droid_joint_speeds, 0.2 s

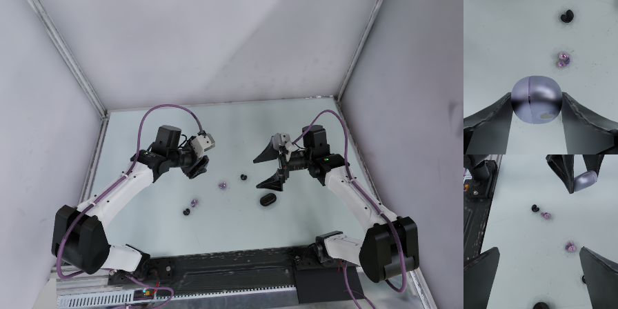R joints 12 67 48 -19 -75 -36, 222 -97 239, 1 99 -16, 100 -1 0, 85. L joints -27 81 62 -26 23 30, 310 87 175, 40 -66 -64, -90 -43 -12, 49. Camera -186 2 956, 56 -3 -83, -7 -100 -2

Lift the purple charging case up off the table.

[0.00, 0.00, 0.00, -0.03, 0.01, -0.05, 0.00, -0.09, -0.28, -0.35, 0.37, 0.16, 0.44, 0.95]
